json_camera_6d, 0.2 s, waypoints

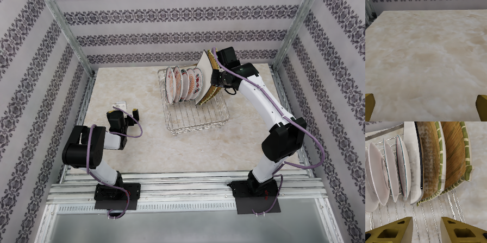R 159 -182 887, -8 -14 99, 99 11 10, 23. L -301 -51 1038, -14 -59 80, 99 -9 10, 93. Camera 939, -2 -51 -86
{"right": {"position": [0.159, -0.182, 0.887], "rotation": [0.126, -0.984, -0.129, 0.988, 0.113, 0.100], "gripper": 0.023}, "left": {"position": [-0.301, -0.051, 1.038], "rotation": [-0.014, -0.804, -0.594, 0.991, -0.091, 0.100], "gripper": 0.093}}

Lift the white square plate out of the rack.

{"right": {"position": [0.159, -0.192, 0.886], "rotation": [0.120, -0.981, -0.152, 0.989, 0.104, 0.109], "gripper": 0.022}, "left": {"position": [-0.301, -0.051, 1.038], "rotation": [-0.014, -0.804, -0.594, 0.991, -0.091, 0.100], "gripper": 0.093}}
